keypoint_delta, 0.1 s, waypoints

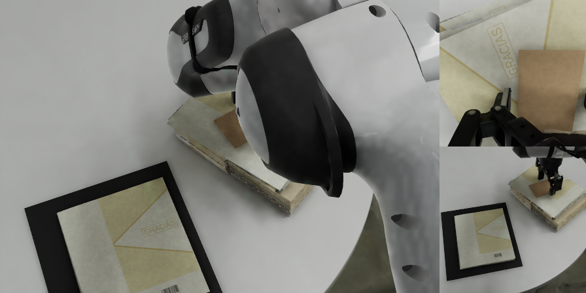R 52 948 673, 0 100 0, 54 -1 -84, 80. Camera 1032, 0 84 55, 100 0 0

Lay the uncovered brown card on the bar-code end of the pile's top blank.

R501501500498501498498501499
